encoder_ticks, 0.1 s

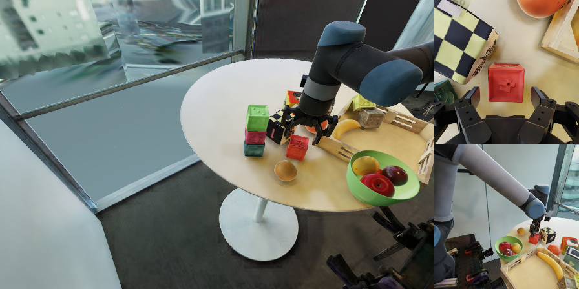R joints -193 -70 109 -129 -90 42, 564 9 74, 0 0 -100, -82 -57 0, 70. Camera 334 467 507, 57 -39 -72, -57 -82 0
-146,1248,3292,579,1024,2531,70

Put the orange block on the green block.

-147,1276,3308,535,1025,2531,70
